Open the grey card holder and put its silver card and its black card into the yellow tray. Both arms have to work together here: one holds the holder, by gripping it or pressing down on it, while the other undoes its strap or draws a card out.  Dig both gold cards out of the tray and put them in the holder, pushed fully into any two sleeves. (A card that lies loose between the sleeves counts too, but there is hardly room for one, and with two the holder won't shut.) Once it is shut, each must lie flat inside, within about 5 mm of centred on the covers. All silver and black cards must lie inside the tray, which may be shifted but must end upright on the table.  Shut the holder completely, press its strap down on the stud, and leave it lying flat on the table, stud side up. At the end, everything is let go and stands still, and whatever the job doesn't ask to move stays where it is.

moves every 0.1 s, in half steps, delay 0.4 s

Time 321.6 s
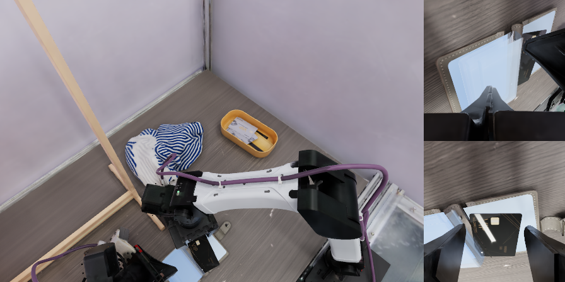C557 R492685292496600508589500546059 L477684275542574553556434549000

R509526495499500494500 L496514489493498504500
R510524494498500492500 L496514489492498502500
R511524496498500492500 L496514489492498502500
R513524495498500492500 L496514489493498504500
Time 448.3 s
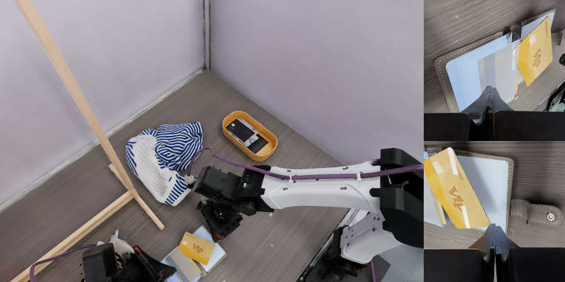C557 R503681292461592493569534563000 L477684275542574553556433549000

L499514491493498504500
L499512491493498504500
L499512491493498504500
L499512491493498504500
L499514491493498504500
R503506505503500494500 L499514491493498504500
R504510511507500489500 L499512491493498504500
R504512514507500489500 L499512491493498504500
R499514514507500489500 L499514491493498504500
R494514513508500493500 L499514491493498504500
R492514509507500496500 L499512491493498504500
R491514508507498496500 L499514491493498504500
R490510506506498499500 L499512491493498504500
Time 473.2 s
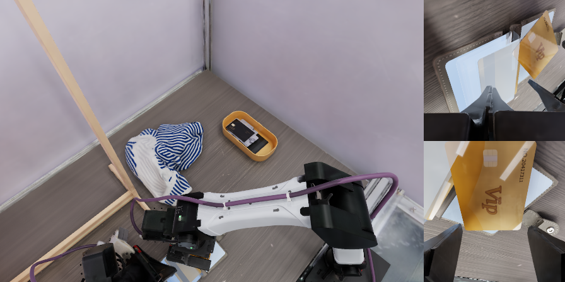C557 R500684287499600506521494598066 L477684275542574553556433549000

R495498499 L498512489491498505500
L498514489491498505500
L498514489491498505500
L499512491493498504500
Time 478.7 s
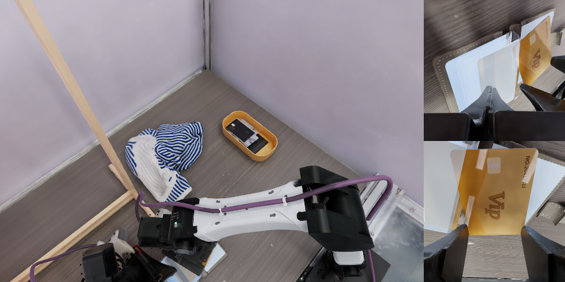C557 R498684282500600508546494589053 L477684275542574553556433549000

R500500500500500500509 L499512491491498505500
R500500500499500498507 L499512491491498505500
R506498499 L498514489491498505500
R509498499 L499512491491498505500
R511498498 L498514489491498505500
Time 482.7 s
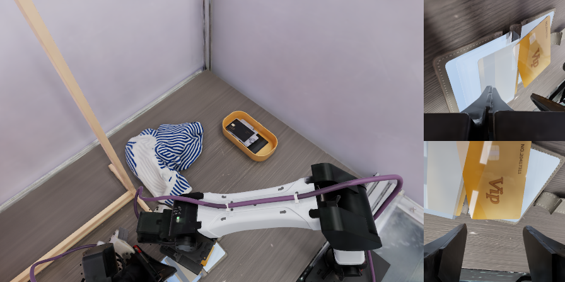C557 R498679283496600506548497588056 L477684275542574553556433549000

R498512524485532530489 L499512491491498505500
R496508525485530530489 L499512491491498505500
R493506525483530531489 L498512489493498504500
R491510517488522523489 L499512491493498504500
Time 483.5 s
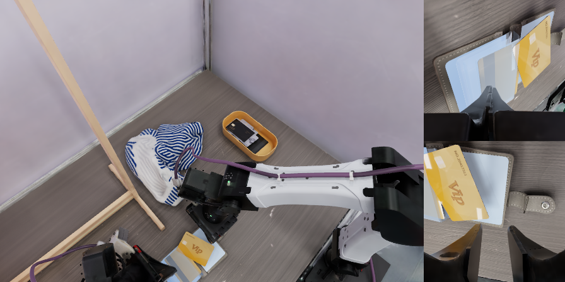C557 R503677293473596498570521569025 L477684275542574553556433549000

R496534498497502502494 L499514491491498505500
R499532498498502501495 L498514489491498505500
R499536498 L498512489493498504500
R498534501 L499512491493498504500
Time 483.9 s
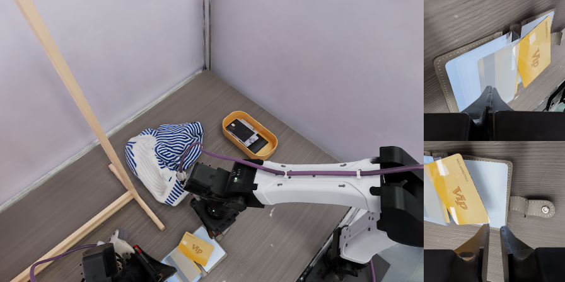C557 R502676294468595498571526566010 L477684275542574553556433549000

R498536501 L498514489491498505500
R500540500 L498514489491498505500
R500544500 L499514491491498505500
R502546499 L498512489491498505500
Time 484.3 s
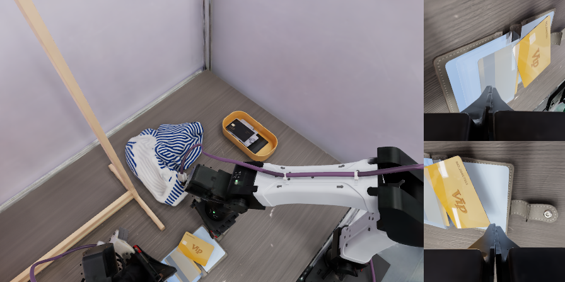C557 R501678293466594498571527565000 L477684275542574553556433549000

R503540501497500495500 L499512491493498504500
R504534500 L499512491493498504500
R504528500 L498512492493498504500
R504528500 L499514491491498505500
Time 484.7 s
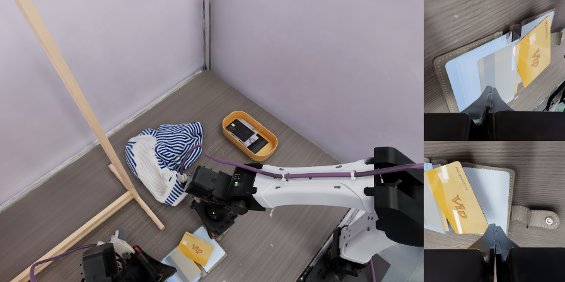C557 R501680294465594498571528565000 L477684275542574553556433549000

R506528499 L498514489491498505500
R506528499499500494500 L498512489491498505500
R507524500499500494500 L498514489491498505500
R504514500 L498514489491498505500
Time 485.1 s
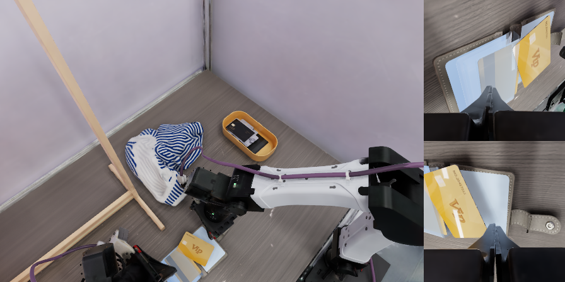C557 R500681294465594498570528565000 L477684275542574553556433549000

R501504502 L499514491491498505500
L498514489491498505500
L498512492493498504500
L499512491493498504500
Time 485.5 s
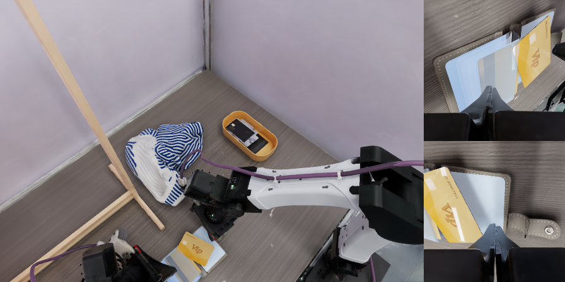C557 R501685293468595497571526565000 L477684275542574553556433549000

L498512489491498505500
R497500495 L498512489491498505500
R493500488 L499512491491498505500
R487502482 L498514489491498505500
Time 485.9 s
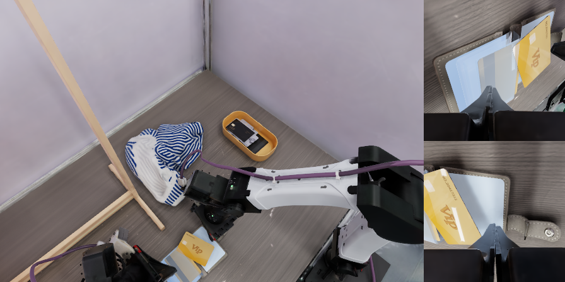C557 R501685293467595497571527565000 L477684275542574553556433549000

R483502478 L498512489491498505500
R479502475 L498512492493498504500
R478500478 L498514489491498505500
R475496484 L497514490491498505500
R470492487 L499512491493498504500
R465490488 L498512489493498504500
R461488488503502505500 L498512489491498505500
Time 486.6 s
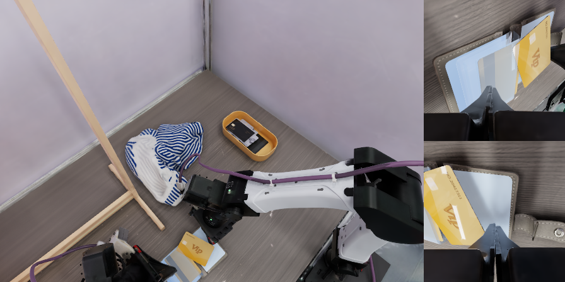C557 R501686290469595495571526565000 L477684275542574553556433549000

R461486488503502505500 L499512491491498505500
R462486490503502505500 L499514491491498505500
R467486491504500507500 L497514490491498505500
R474486494503500505500 L499512491493498504500
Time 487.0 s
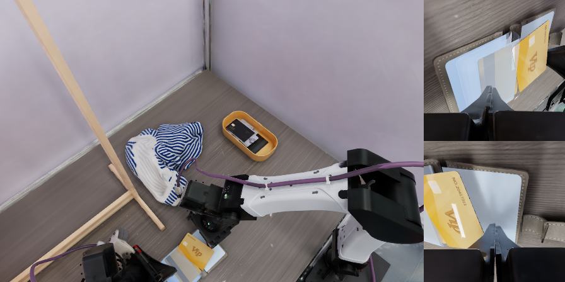C557 R500687289470595495572526564000 L477684275542574553556433549000

R476486495503500505500 L499512491493498504500
R476486495503500505500 L498512489491498505500
R476486495503500505500 L499512491491498505500
R477486497503500505500 L498514492493498504500
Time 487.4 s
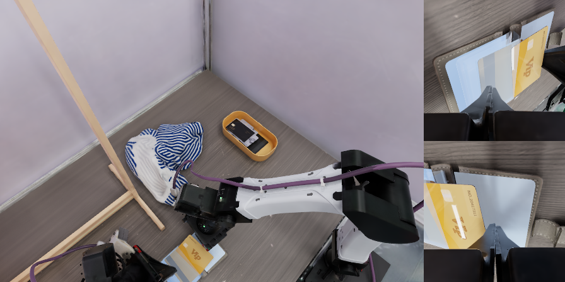C557 R498687288470595496572526564000 L477684275542574553556433549000

R480488498501500506500 L498514489491498505500
R487492498 L498514489491498505500
R495496499 L498514489491498505500
R496498500 L498512489491498505500
R496498500 L498514489491498505500
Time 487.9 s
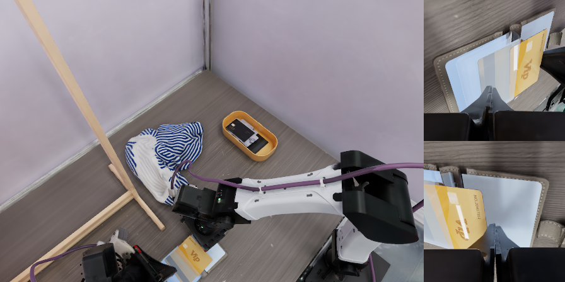C557 R496686287469595496572526564000 L477684275542574553556433549000

R496498500 L497512490493498504500
R496498500 L499512491491498505500
L499514491491498505500
L498514489491498505500
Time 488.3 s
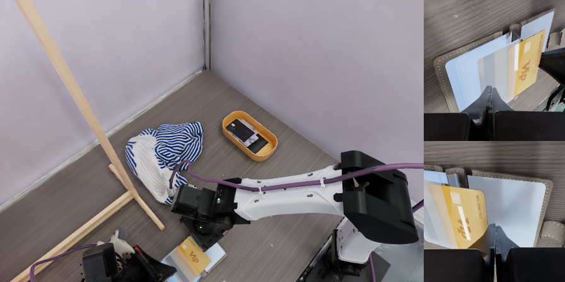C557 R495686287468595497572527564000 L477684275542574553556433549000

L497514490491498505500
L498512489491498505500
L499512491491498505500
L499514491491498505500
L498514489491498505500
R495500496 L497512490491498505500
R491500492 L497512490491498505500
R488500486 L498514489491498505500
R487502485 L499512491491498505500
R487504482 L497514490491498505500
R488504484 L497512490491498505500
R487504482 L498512492493498504500
R488502484 L499514491491498505500
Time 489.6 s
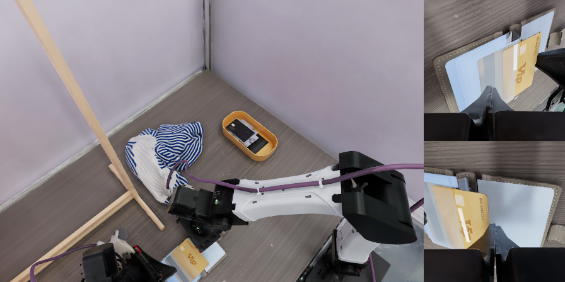C557 R493685286467594497571527565000 L477684275542574553556433549000

R489500485 L498514489491498505500
R490500483 L497514490491498505500
R491500484 L498512489491498505500
R490500483 L498512492493498504500
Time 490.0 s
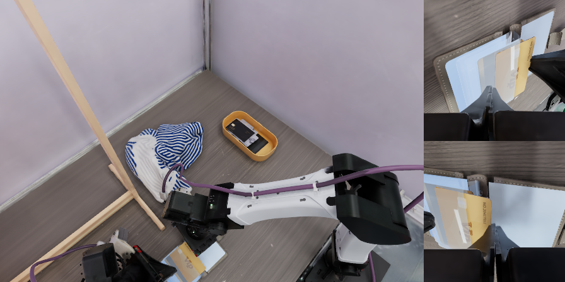C557 R491686285467594498571526565000 L477684275542574553556433549000

R488500484 L498514489491498505500
R491498484 L498512492491498505500
R492498486 L497512490491498505500
R494496490 L498512492493498504500
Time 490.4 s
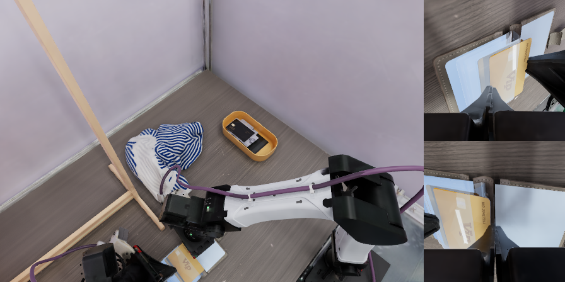C557 R489686284468595498572526565000 L477684275542574553556433549000

R496498489 L499512491493498504500
R497498490 L499512491491498505500
R497498490 L499514491491498505500
R498498492 L498512492493498504500
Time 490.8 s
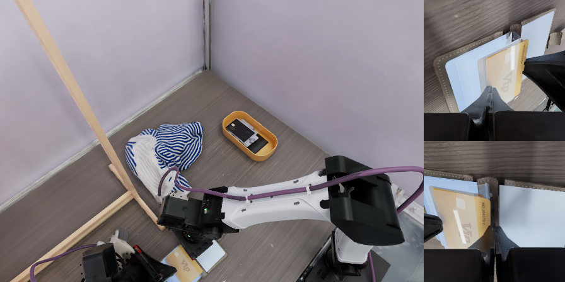C557 R489686283468595498572525565000 L477684275542574553556433549000

R498498492 L498512492493498504500
R497498495 L499512491493498504500
R497498495 L499514491491498505500
R498500497 L498514489491498505500
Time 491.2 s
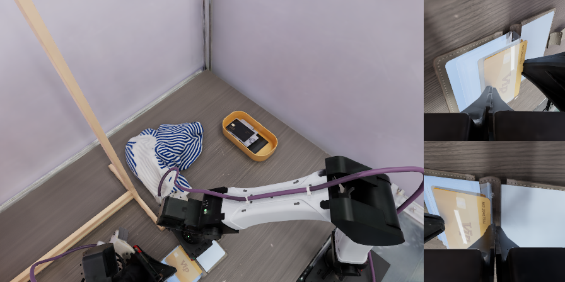C557 R489686283468595498572526564000 L477684275542574553556433549000

L497512490493498504500
L498512492493498504500
L499512491493498504500
L499512491491498505500
L498512492493498504500
L497514490491498505500
L498512492493498504500
L499512491493498504500
L498512492493498504500
L499512491493498504500
R498498497 L498512492493498504500
R497498495 L499514491491498505500
R493496492 L499512491491498505500
R492496491 L499512491493498504500
R493496492 L498512492493498504500
R493496492 L499512491493498504500
R493496492 L498512492493498504500
R493496492 L498512492493498504500
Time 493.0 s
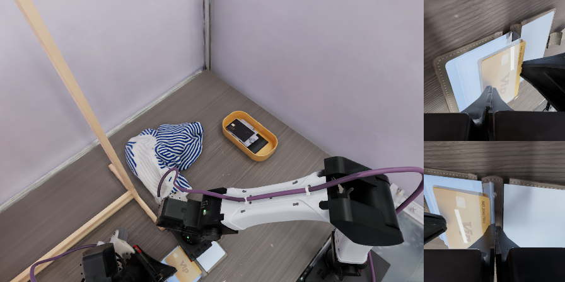C557 R488686282468595498572526564000 L477684275542574553556433549000

R493496492 L499512491493498504500
R493496492 L499512491493498504500
R493496492 L498512492493498504500
R494496494 L498512492493498504500
R499494498 L499512491493498504500
R504494502 L499512491493498504500
R508494507 L499498494493498504500
R514492513 L500484496493498504500
R515472514503500498519 L500468496493498504500
R517450518508500493519 L500454500493498504500
R509438520512500489537 L474448455507500492500
R498428520517500486523 L446442414523500480500
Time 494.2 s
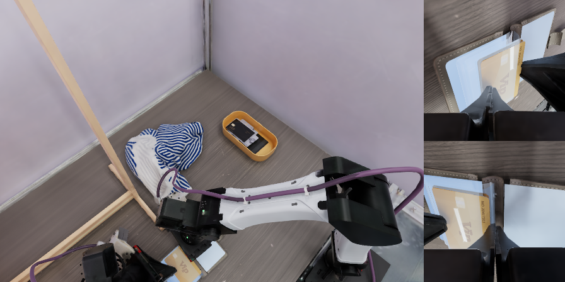C557 R488686282469595498572526564000 L477684274542574552556433549000

R497454511520500470539 L432450389535500468500
R507490505520502451524 L421456395545500462500
R512524505522504439540 L464462458547508473500
R521538509526504432525 L503472505544514484500
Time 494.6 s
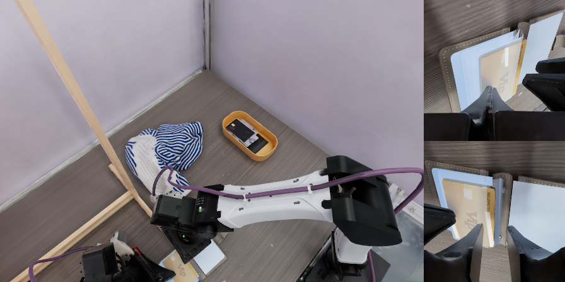C557 R485680281467594495571528565031 L476684270541577548556437554000

R544532523526504441519 L523466535540516493500
R557518534524504454500 L516464539532512495500
R570512545523506464500 L507458533528508496500
R566508550522506471500 L502456531526506497500
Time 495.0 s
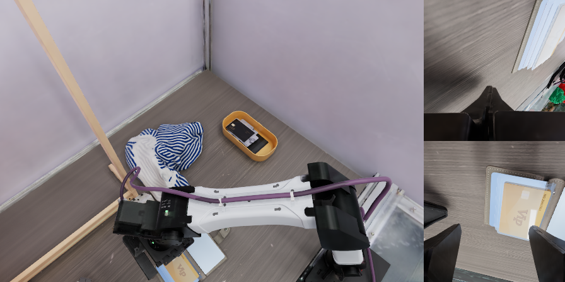C557 R473673275473596495570523567076 L463686251547568555541427555000

R551516549525504472500 L503456529523506496500
R545524546528504472500 L503458529521504497500
R542532545530502469500 L502460524519504496500
R545540541532502468500 L500466521515504498500
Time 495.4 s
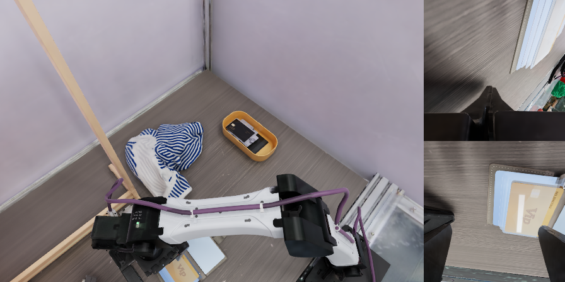C557 R472675272485599497572513568087 L465687252550565557543424549000

R547534545530502469500 L500470516511502498500
R549522548528502472500 L499476514509500499500
R548510551525502476500 L497482511
R546504552523502480500 L497492506
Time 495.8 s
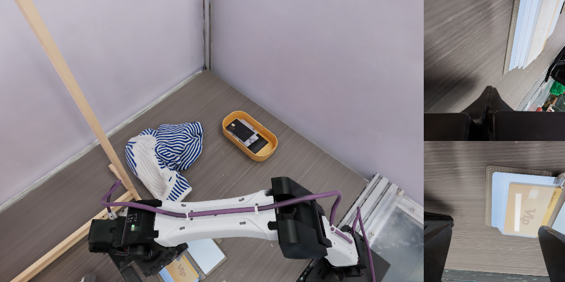C557 R472677272490599500573508567087 L466685254552560560542420543000

R546506552523502480500
R545508550523500480500 L497504499
R544508548521500481500 L499506498
R536508539517500486500 L499506498
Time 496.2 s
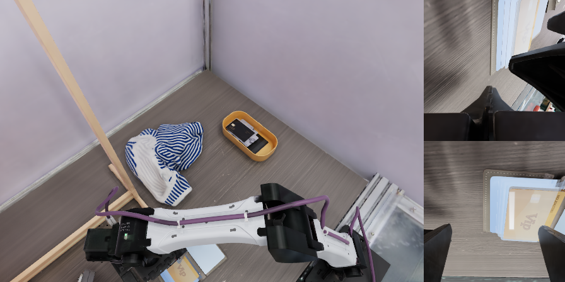C557 R472679271493600502574504567087 L466681256553557563542418539000

R529506530514500488500 L499506498
R520506523509500492500 L499506498
R512502516504498495500 L499506498
R505502509 L499506498
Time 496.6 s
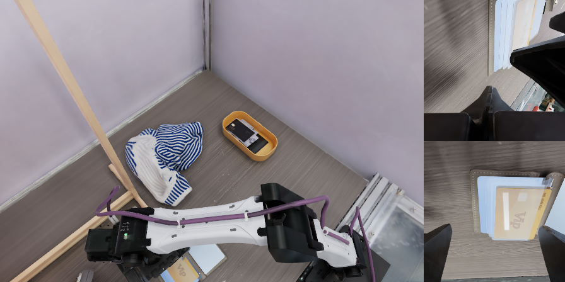C557 R475679273497600507574497567087 L466681256553557563542418539000

L499506498
R498500497 L499504498
R497498495 L499504498
R495498496 L499504498
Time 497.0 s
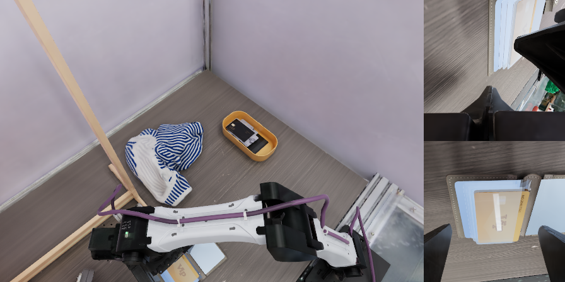C557 R478680277502599512574490567087 L466681256553557563542418539000

R495496496 L499504498
R495496496 L499504498
R495498496 L499504498
R495496496 L499504498
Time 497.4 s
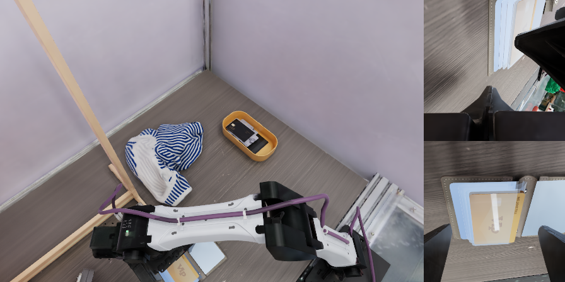C557 R478680277503599512573490567087 L466681256553557563542418539000

R495496496 L499504498
R495498496 L499504498
R495498496
R496498498
R498498497
R499498498
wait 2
R497510499502504499500
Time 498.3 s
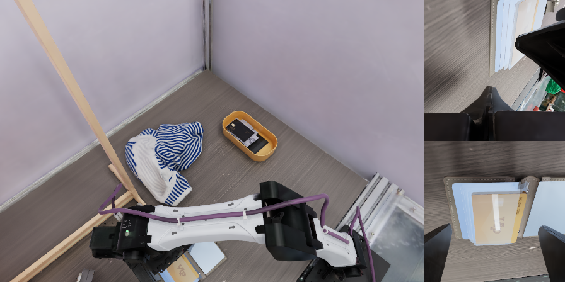C557 R478680277502599512573491568087 L466681256553557563542418540000

R496520498503508501500
R496520498503506501500
R497528499502508499500
R496530500502510499500
R496532500503510498500
R498534501502508496500
R500536500502506496500
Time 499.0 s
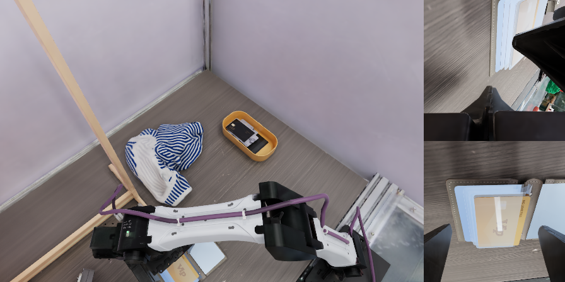C557 R477681277501599511574492567087 L466682256553558563542418540000

R503538501501504495500
R504542500503504494500
R503540501503504494500
R503540501503504494500
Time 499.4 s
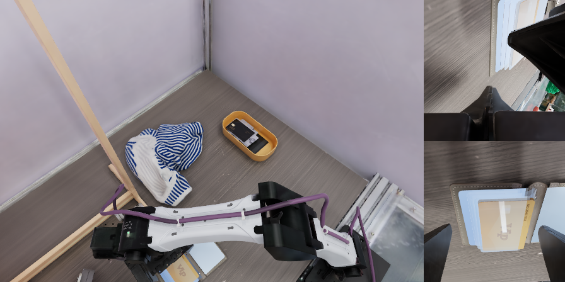C557 R476682277499599511576493565087 L466682256553558563542418540000

R504538500503504494500
R505534501503504494500
R507530500503504494500
R505528501503502494500
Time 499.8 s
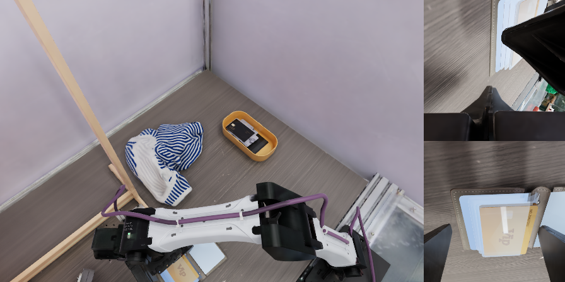C557 R476684277499599511576493564087 L466682256553558563542418540000

R507526500502502492500
R507526500502502492500
R505524501503502494500
R503514501
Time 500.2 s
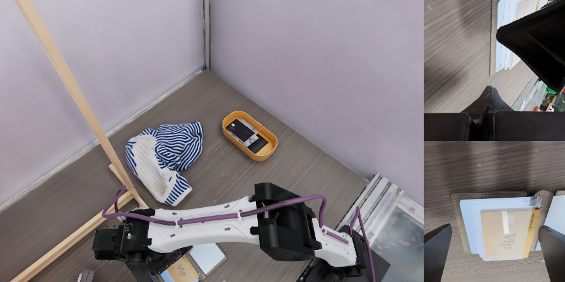C557 R476685277499599511577493564087 L466682256553558563542418540000

hold
hold
R501502502502500499492
R501502502502500499492
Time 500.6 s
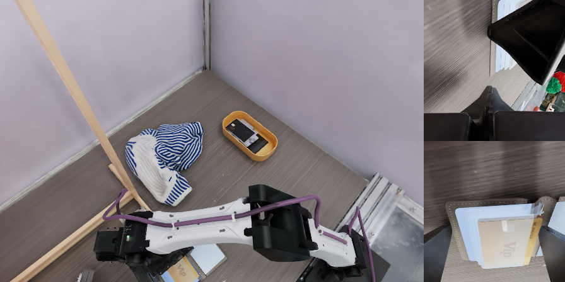C557 R477688277502599511577491564087 L466682256553558563542418540000

R501502502502500499484
R501502502502500499484
R501502502502500499484
R505502504501500497486
R506500506501500497493
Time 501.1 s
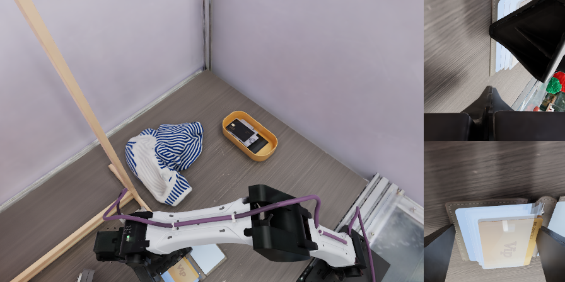C557 R476688276502599511577491563079 L466682256553558563542418540000

R505500504501500497495
R506500503501500497495
R506500503501500497495
R506500503501500497505
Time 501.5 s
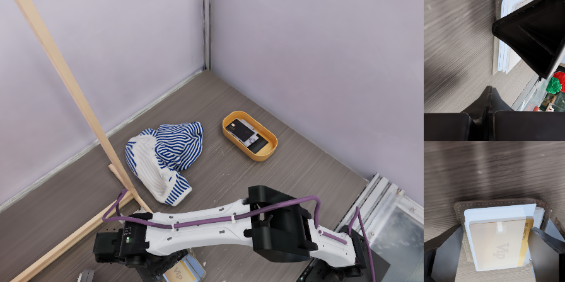C557 R476688276501599512577492563064 L466682256553558563542418540000

R506500503
R505500501
R505500501
R505500501
R505500501
R505500501
R505500501
R504496500497500502500 L505502501502502499500
R502494499493498508500 L507504505502502496500
R501490497489498513500 L510506506506502494500
R501486497485498518500 L512506509508502493500
R498484497481498520500 L516504512511502491500
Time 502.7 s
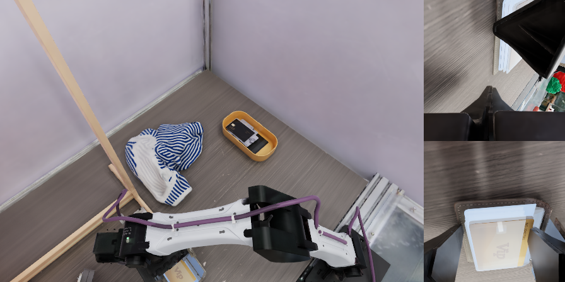C557 R476688276502599512577491563064 L466682256553558562542418540000

R493480495480498521500 L520502511512504489500
R490478494479498524500 L522502510512504489500
R487476494477498525500 L523500512512504489500
R489474493475498528500 L523498512514504488500
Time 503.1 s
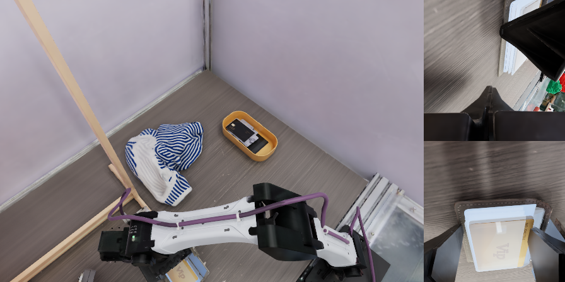C557 R478688277499599511578494563064 L466683256553557563542418540000

R487472494474498531500 L523496512514504488500
R486472492473496534500 L520496511512504489500
R486470492473496534500 L517496509509502492500
R483470491472496535500 L517494509508502493500
